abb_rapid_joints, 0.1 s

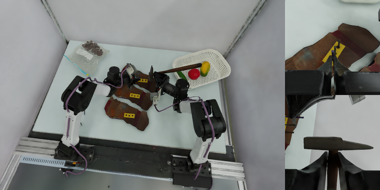R joints 16 111 48 56 -44 -94, 451 -76 164, 49 87 -9, 5 7 100, 20. L joints -21 129 67 46 34 11, 485 25 61, 54 -81 -23, -84 -55 -2, 2. Camera -91 -43 955, 46 3 -89, 10 -99 2
T_ROB_R: MoveAbsJ [16.0,111.2,47.9,55.8,-44.0,-94.3], vmax, fine, tool0;
T_ROB_R: g_MoveTo 19.7;
T_ROB_L: MoveAbsJ [-21.3,128.8,67.0,45.5,34.4,10.7], vmax, fine, tool0;
T_ROB_L: g_MoveTo 1.6;

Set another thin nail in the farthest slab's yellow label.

T_ROB_R: g_MoveTo 0.0;
T_ROB_L: MoveAbsJ [-21.3,129.3,67.8,44.9,34.7,10.6], vmax, fine, tool0;
T_ROB_L: g_MoveTo 0.0;
